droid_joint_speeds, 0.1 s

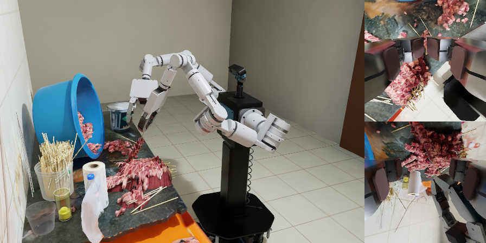R joints 39 84 121 49 11 59 117, 639 33 1003, 28 65 -70, -92 39 -1, 101. L joints -30 90 -31 -50 -88 105 -17, 633 117 990, 35 -31 -88, -67 -74 -1, 14. Torso joints 10. Base. Head 0 26. Camera 886 1754 1640, -26 -90 -34, -96 28 0

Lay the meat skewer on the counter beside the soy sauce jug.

[0.00, 0.00, 0.00, 0.00, 0.00, 0.00, 0.00, 0.00, -0.03, 0.06, 0.02, 0.09, 0.05, -0.11, -0.04, 0.86, 0.000, 0.000, 0.000, 0.00, 0.00, 0.00]
